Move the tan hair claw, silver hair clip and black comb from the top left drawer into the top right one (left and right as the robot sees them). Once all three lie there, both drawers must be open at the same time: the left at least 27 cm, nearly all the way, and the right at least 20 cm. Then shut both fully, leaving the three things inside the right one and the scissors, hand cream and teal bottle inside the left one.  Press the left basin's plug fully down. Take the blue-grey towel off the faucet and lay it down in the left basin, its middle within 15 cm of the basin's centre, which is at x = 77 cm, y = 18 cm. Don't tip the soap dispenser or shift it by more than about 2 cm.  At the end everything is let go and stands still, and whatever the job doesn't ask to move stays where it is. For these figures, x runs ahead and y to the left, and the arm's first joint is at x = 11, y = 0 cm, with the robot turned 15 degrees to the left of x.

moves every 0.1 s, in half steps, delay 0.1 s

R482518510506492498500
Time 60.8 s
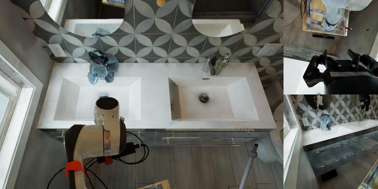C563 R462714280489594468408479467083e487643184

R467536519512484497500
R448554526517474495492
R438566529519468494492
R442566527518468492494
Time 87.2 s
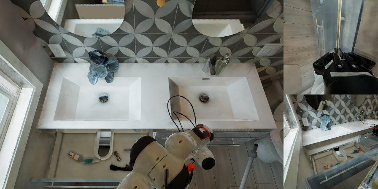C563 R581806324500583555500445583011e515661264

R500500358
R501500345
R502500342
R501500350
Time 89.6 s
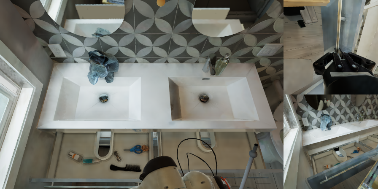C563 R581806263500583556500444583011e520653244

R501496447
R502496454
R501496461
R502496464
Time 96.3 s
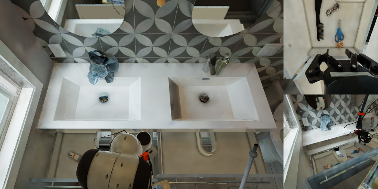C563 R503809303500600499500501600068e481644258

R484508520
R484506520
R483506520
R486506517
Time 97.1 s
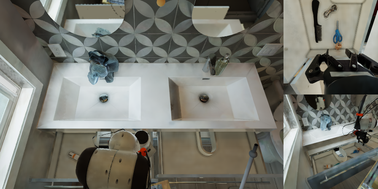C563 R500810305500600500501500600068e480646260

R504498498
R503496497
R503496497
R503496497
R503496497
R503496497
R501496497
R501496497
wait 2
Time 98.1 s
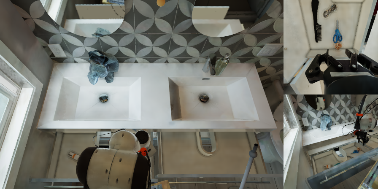C563 R501810305500600500501500600068e480646260

hold
hold
hold
hold
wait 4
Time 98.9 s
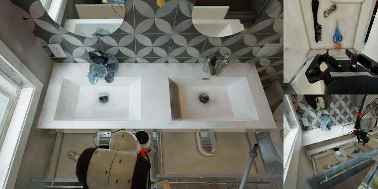C563 R501809305500600500501500600068e479646260

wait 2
R499524507499492494500
R499548513497486488500
R506574524498478479500
R514598533495476474500
R521606539495476474500
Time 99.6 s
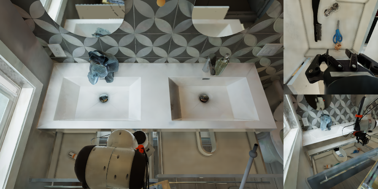C563 R500813306506600500493500600068e476650266

R527614538496482476500
R530618535498486479500
R531610526498490486500
R528598521501496491500
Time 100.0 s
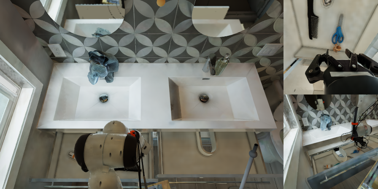C563 R503827310516599499484503599068e472662279

R520580516
R513566514
R507552512
R502544510
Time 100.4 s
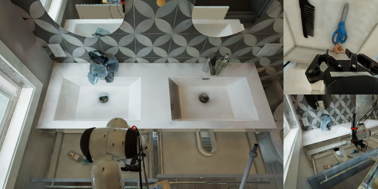C563 R505833311518598499483504598068e472668285

R499538509
R497534508
R497530508
R497526508
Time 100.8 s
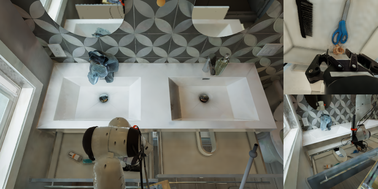C563 R506835311518598499483504598068e473671287

R497526508
R496524506
R498522505500500500480
R501516502500500500480
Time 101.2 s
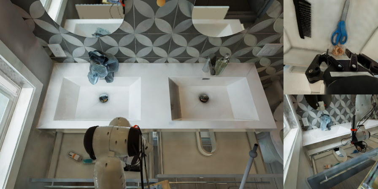C563 R505837312517599500483503599065e474672288

R501510502500500500483
R499502503500500500494
hold
R500496500
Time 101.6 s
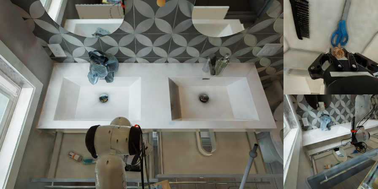C563 R505839312517598500483503599048e474674289

R499494498
R499496498
R499496498
R499496498
R499496498
R499496498500500500460
R499496498500500500460
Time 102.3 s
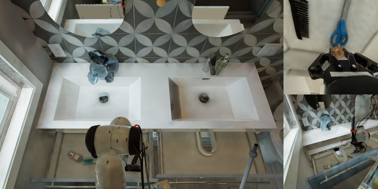C563 R505839312517598500483503599045e474674289

R499496498500500500460
R499496498500500500460
R499496498500500500460
R499496498500500500460
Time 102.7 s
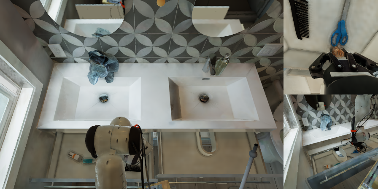C563 R505839312517598500483503599042e474674289

R499496498
R499496498
R499496498
hold
R495472498
R490450498
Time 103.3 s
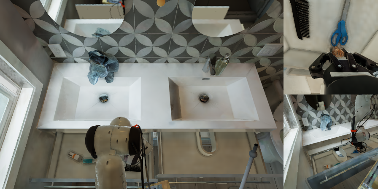C563 R505837312517598500483502599042e473671287

R484408487
R477376477
R480396478
R481428482
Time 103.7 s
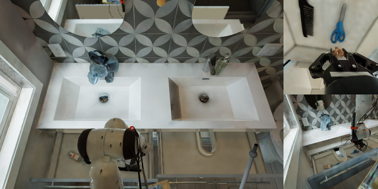C563 R504826311519598501483502598042e470664281

R487464486
R502488488
R508498492
R508502499
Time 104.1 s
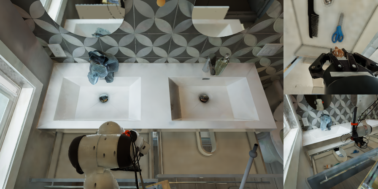C563 R502821309517599500484502599042e467657275

R503502503
R501502506
R501502506
R501502506
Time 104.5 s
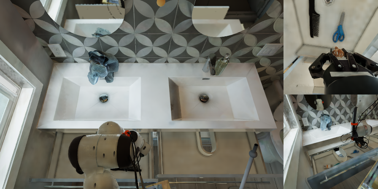C563 R502821309517598500484503599042e467657275

R502502506
R502502504
hold
hold
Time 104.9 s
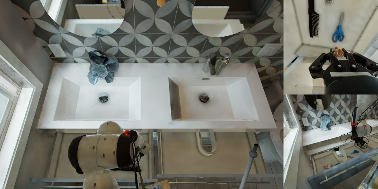C563 R502821309517599500483503599042e467657275

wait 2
R501476493
R502450488
R523438488503500503490
R540430487506498508490
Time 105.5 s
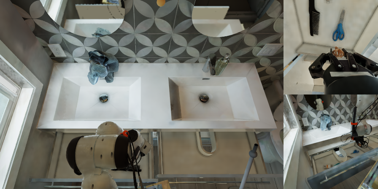C563 R504818310519598500483504599042e467655273

R558434484509500511490
R579448486510500513490
R587464491510498513490
R587476495510498513490
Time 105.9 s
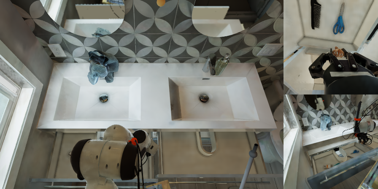C563 R515812308515599503484500599042e476651267

R564484501509496511490
R562488508510496509490
R565490514510496509490
R574490516510496509490
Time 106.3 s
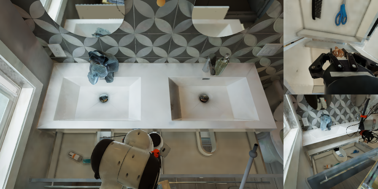C563 R527811307510599506484495599042e490649263

R563492515509496507490
R568494512509496507490
R571498513510496509490
R581500516508496509490
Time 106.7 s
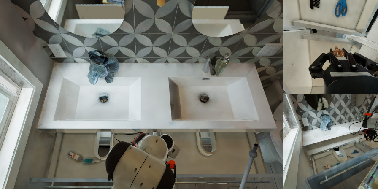C563 R539809308507599511483490598042e501650258

R566504513508498508490
R568520517508498508490
R564536523508496508490
R570550527508496509490
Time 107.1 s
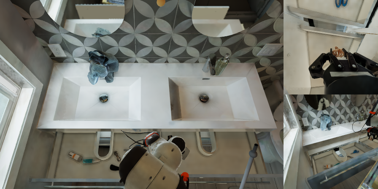C563 R550809308503599514484487598042e511652254

R554572529508498508490
R537590530506498504490
R516598532
R504584535
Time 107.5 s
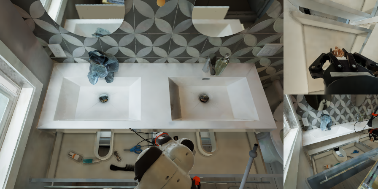C563 R557819310500599515484485598042e521660255

R503574533
R504560531
R505550528
R504540524
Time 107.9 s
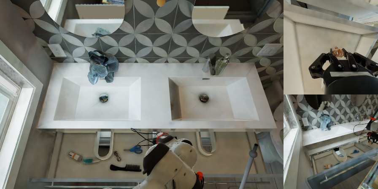C563 R557829312499599516484484597042e526668259

R505534522
R504530520
R503526518
R504526516
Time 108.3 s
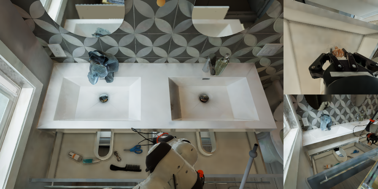C563 R557833313498599516484484597042e528672261

R504526516
R504524516
R505518513
R505512511
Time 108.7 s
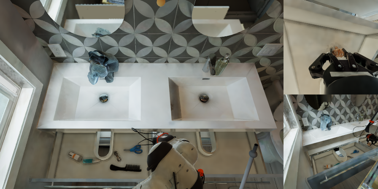C563 R557835314498599516484484597042e529674262

R505508511
R505504511
R504504509
R501504508
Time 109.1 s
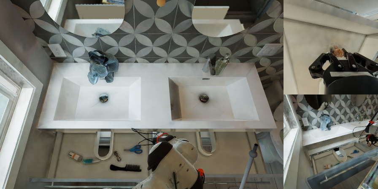C563 R557836315499599517483483597042e530675262

R500504504
R499502503
hold
hold
